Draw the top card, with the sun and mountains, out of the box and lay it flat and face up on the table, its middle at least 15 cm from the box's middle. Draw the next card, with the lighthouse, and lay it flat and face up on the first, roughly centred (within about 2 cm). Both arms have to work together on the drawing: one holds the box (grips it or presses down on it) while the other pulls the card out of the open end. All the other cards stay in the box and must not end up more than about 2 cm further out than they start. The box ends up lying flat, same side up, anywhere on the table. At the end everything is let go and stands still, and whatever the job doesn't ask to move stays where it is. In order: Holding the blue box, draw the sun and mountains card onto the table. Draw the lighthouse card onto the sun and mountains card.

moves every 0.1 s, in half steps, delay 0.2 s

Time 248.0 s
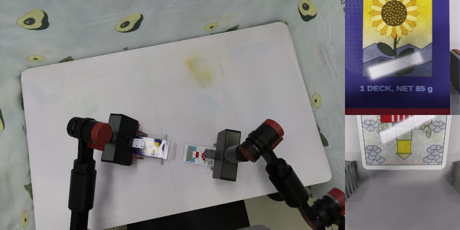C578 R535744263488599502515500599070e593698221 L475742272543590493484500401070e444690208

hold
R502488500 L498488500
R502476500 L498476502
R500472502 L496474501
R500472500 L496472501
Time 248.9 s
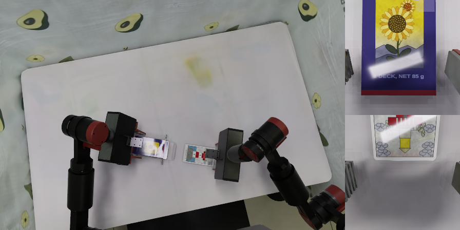C578 R535737262488599501515500599070e591697223 L474735272543590494484500401070e445689210

R502472500 L494472501
R502474500 L494472501
R500478500 L496478501
R500490500 L498490502
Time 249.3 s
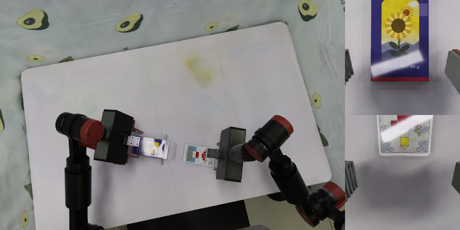C578 R535731262488599501515500599070e589696226 L472729272543590494484500401070e445688212

hold
hold
hold
hold
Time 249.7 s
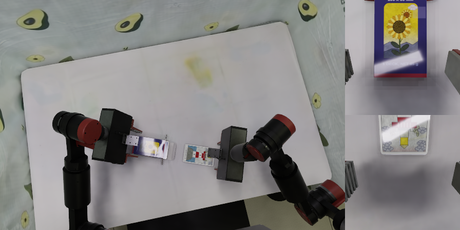C578 R535729263488599501515500599070e588696227 L472728272543590494484501401070e445688213

hold
hold
hold
hold
